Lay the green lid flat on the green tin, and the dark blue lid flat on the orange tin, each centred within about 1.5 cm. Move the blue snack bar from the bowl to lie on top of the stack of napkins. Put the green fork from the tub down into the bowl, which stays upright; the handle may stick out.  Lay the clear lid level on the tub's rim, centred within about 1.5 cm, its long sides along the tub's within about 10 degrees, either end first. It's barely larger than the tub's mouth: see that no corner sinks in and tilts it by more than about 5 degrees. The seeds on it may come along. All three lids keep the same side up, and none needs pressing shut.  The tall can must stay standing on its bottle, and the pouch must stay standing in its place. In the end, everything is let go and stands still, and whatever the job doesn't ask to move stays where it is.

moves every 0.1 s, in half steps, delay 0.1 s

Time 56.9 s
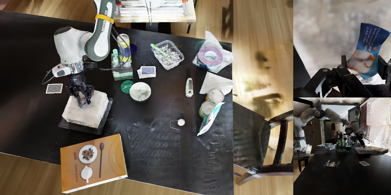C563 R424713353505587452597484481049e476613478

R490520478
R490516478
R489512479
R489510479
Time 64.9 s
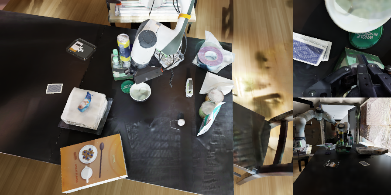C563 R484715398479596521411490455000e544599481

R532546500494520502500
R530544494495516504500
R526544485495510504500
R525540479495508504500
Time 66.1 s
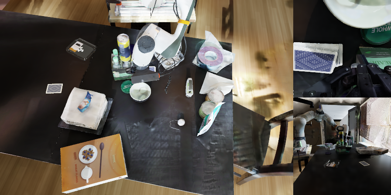C563 R485724404482595525404489474000e545602480

R520520459494496500500
R518520460494494500500
R518520460494494500500
R514518461494494502500
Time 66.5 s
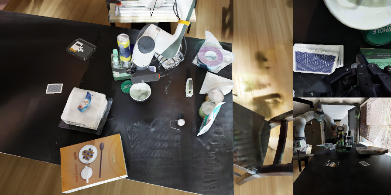C563 R487725403483595524404489474000e545603480

R509512470
R504508482
R501502491
hold
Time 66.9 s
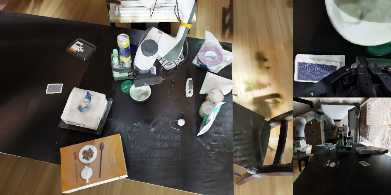C563 R488727399481596522405488472000e545605479

hold
R499496503
R501496504
R501496504
R501496504
R501496504
R501496504
R501496504
R501496504
R501510502501500496500
R501524502
R499536503500500494500
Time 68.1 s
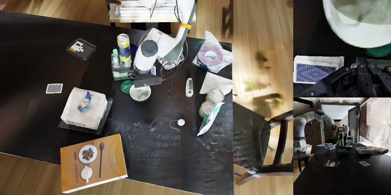C563 R488728399482596522405488472000e545606479

R497544499500498494500
R495538497500498494500
R494536496501496496500
R493534492501496496500
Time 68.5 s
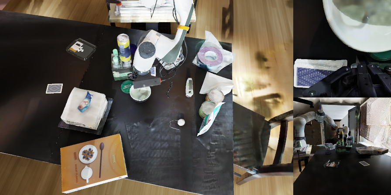C563 R488732400485596522404491474000e543607478

R495534491501494496500
R494530489
R493528492
R493526492
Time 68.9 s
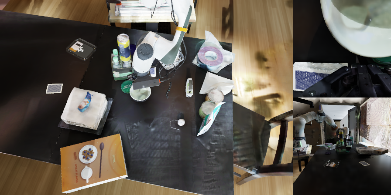C563 R488734400487597522404493473000e542608477

R495526491
R495526491
R495528491
R493528492
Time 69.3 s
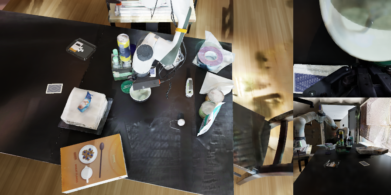C563 R488736400487597522404493473000e541608476

R494524494
R494520494
R494518494
R493516492
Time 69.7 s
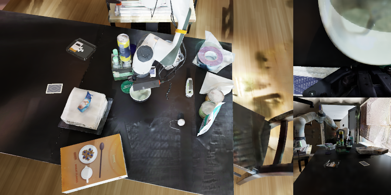C563 R488737400486597522404493473000e541609476

R493516492
R494516494
R496512495
R497506499
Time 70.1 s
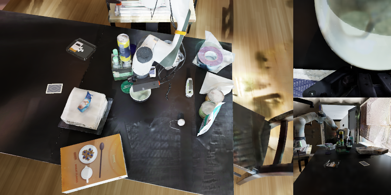C563 R487738399486597522404493472000e541611475

R500504500
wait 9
R494502502
R491502503498498501500
R484502503501496502500
R478502503501494502500
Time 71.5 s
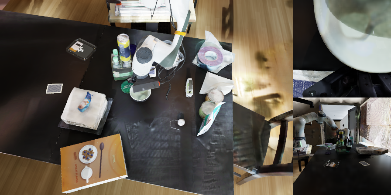C563 R487738399486597522405493470000e540611475

R471500501501494502500
R466500499503494503500
R463500498504494505500
R500500500500500500500
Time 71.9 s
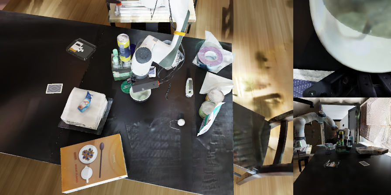C563 R486738398486597522405494469001e540611475

hold
R503500503
R503500503
R503498503e501496502
R503498503e503496501
R503496503e503496503
R501496504e503496503
R501496504
R503496503
R503496503
R501496504
R501496504
R501496504
R503496503
R501496504
R501496504
R501496504
R501496504
R501496504
R501496504
R499496503
R494496502501500502500
R490496501
R485496501501498504500
R479496501
R475496500503496503500
R468498498504494505500
R463498498506494504500
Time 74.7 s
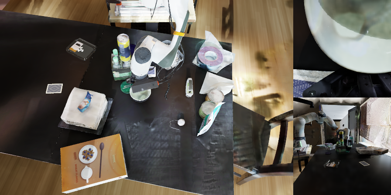C563 R485738398486597522405493469001e540612475

R460498494506492504500
R459498493508490506500
R458498493510490505500
R458498493510490505500
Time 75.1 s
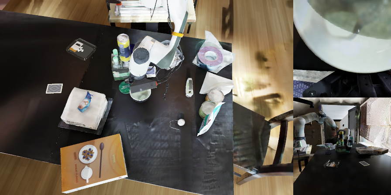C563 R482738397485596522406493468001e538612474

R458498493512490504500
R457498491513490506500
R457498491513490506500
R459498491511490507500
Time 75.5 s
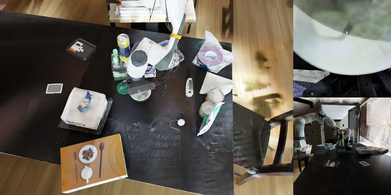C563 R479738396484596525406493466001e536615473

R459498491511490507500
R459498491513490506500
R464498493510490505500
R464498493510492505500
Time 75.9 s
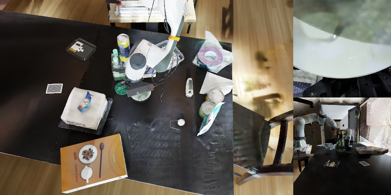C563 R477738395482595527407493464001e534617472

R462498494510492505500
R465498495510492505500
R464498493510492505500
R462498494511490507500
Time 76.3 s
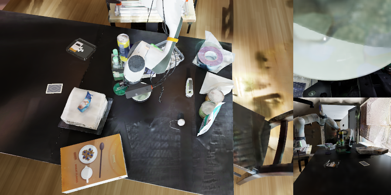C563 R475738394482594528407493463001e533619471

R465498495511492507500
R470498498508492506500
R474498498508494504500
R477498499506494504500
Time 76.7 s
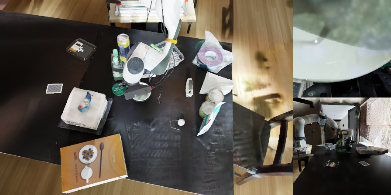C563 R473738394481594530408493462001e531620470

R477498501506494504500
R477498501506494504500
R481498500506494504500
R487498500505496503500
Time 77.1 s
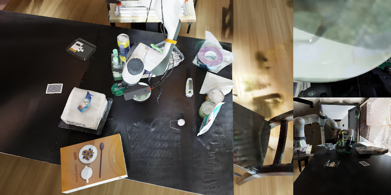C563 R471738394479593531408492461001e531621470

R492498501
R494498502
R494498502
R494498502
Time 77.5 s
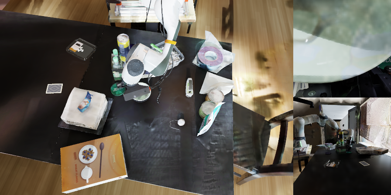C563 R471738394478592531409492460001e530622470

R496498501
hold
hold
hold
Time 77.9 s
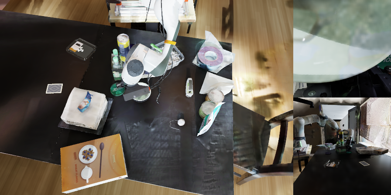C563 R470738394478592532409492459001e530622470

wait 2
R503486501502502499500
R503474501503504497500
R496468501505504496514
R489466499505506496511
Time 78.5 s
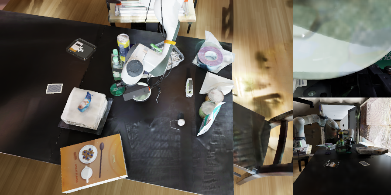C563 R470737395478592534409493460004e529622470

R478474499505506496526
R472484499505506496518
R465492497505506496535
R463500498505504496525
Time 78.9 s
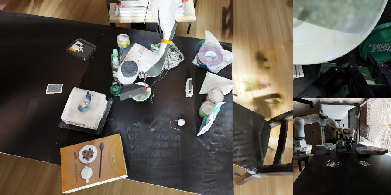C563 R465734396481591538407496463034e525622469

R477502495503502497516
R481504494503502497526
R487502492503502497520
R489502491503502497516
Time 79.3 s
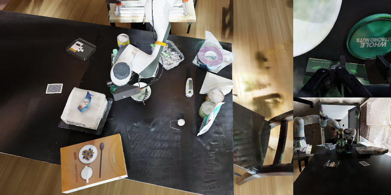C563 R460735397482590541407498464063e520625468

R492500490501500497506
R492500490501500497518
R493500492501500497519
R493500492501502497517
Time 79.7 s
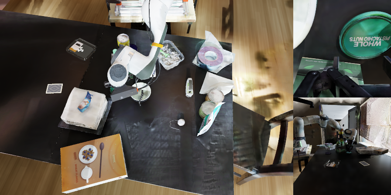C563 R457735397483589542407499464081e517627467

R491500492501502497507
R493500492
R499498492
R505498490
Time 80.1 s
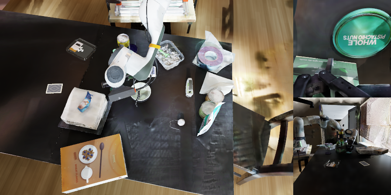C563 R455736397483588544406499465088e514629467

R511496490
R512496492
R512496492
R509496495
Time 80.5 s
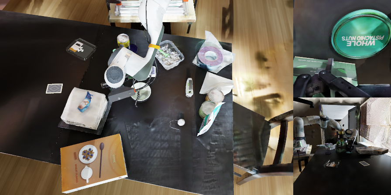C563 R455736396483589543407500464088e514630467

R507496496
R504496499
R502496499
R503496501
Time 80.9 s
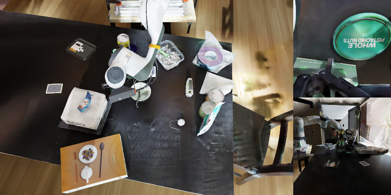C563 R455736396483589543407500464088e514630467

R503496501
R504496501
R504496501
R503496501
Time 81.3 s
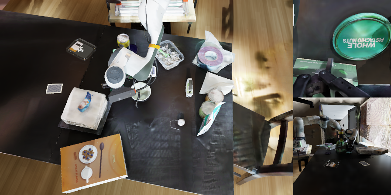C563 R456736396484589543406500465088e513629467

hold
hold
hold
R499502504
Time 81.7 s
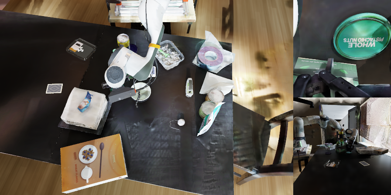C563 R456735395484589543406500465088e513629467

R499514504
R497526505
R497524503
R494526500
R490530497
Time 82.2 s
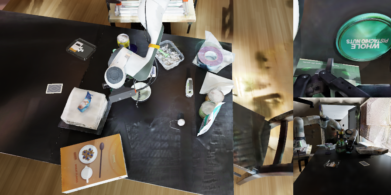C563 R457737397486589544406502466088e513629467

R490526495
R489524493
R491520486
R494518477
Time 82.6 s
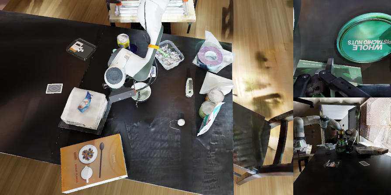C563 R457738397486589544406502467088e513630467

R494516477
R495516474
R495518474
R495518479
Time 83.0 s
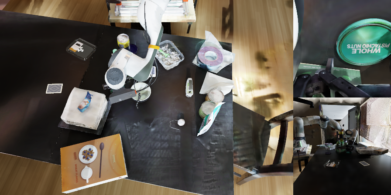C563 R457738395486589543406501467088e512631467

R493520485
R492520490
R494522494
R496522493
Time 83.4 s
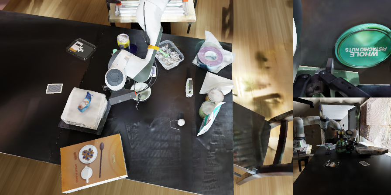C563 R457739394486589543406501467088e510632467

R496520493e484520501
R496518493e484518501
R496516493
R495514491
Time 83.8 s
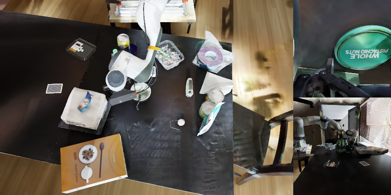C563 R457740394484589544406500466088e509633467

R497514492
R497514492
R498514494
R499512496
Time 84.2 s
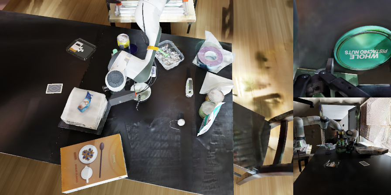C563 R457740393485589543406501466088e508634467

R499512498
R500512500
R498508501
R497504499
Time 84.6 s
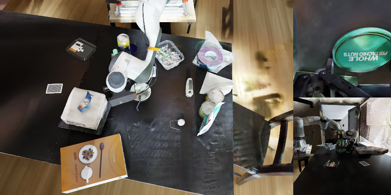C563 R457741393484589543406500465088e508635467

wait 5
R497500499
R499498498
hold
hold
hold
hold
R499498498499500498460
R499496498499500498460
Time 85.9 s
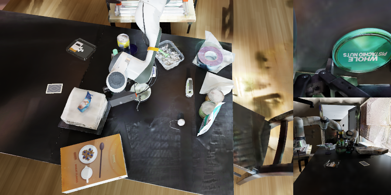C563 R457741393484589543406500465085e508635467

R498498501499500498460
R499500503500500500460
R501500502500500500460
hold
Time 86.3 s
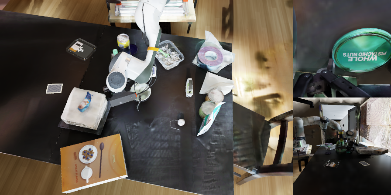C563 R457741393484589543406500465085e508635467

R501488502
R501478502
R503462501
R504446501
R514424497
R524406496499496498490
R541390497501484497490
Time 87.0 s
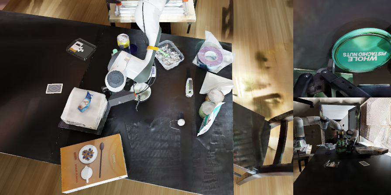C563 R455736391482589541406498465085e509632467

R552384499503474497490
R563386500506466498490
R568392502506462500490
R574406500506458500490
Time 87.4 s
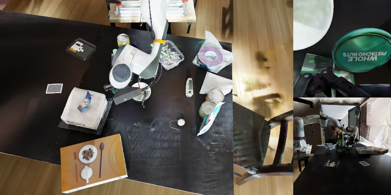C563 R463723386478590538412499452085e516624468

R576416500504456501490
R579430496504452501490
R583440497504450501490
R583450497504446501490
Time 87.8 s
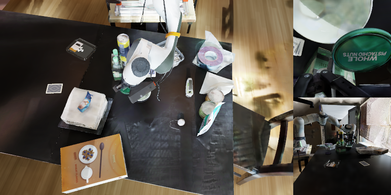C563 R475716382470590532426499433085e526617470

R583456497504444501490
R580462500504444501490
R578466501504444501490
R575470504506444500490
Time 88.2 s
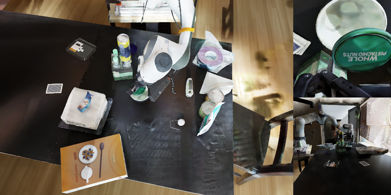C563 R487714377461589522447498415085e536613473

R573472505506444500490
R573476505506444498490
R573478505506442498490
R571478505506442498490
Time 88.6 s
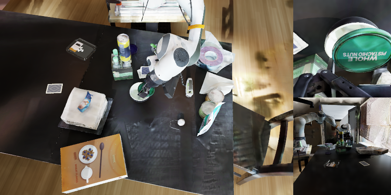C563 R497714373455589511473498404085e543610476

R572480507506442498490
R571480510506442498490
R571480510506442498490
R572482512506442498490
